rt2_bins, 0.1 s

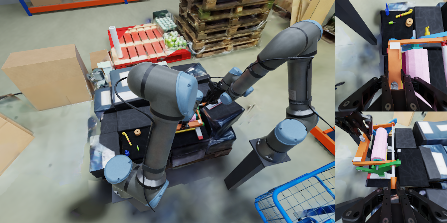R 457 -200 202, 0 53 -85, 100 2 1, 19. L 313 33 182, 1 26 -97, 100 0 1, 37. Camera -264 245 1146, 59 -12 -79, -22 -98 -1

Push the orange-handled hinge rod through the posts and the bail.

0 128 128 128 128 128 128 254 128 128 128 128 128 128 240
